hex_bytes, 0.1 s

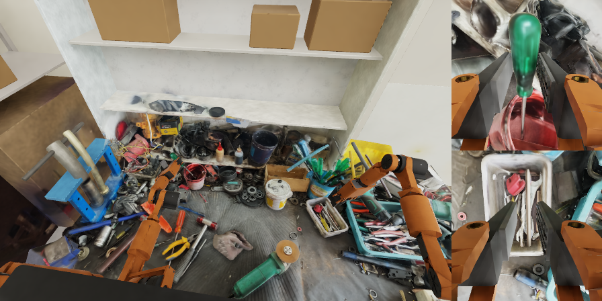R 466 781 499, -5 98 20, 97 0 23, 20. L -236 751 712, 3 42 91, 80 -56 23, 25. Base. Head 8 44. Camera 924, 0 69 72, 100 0 0

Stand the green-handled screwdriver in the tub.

800800800800800800B547E58098097F77FF800FFF800800800800800
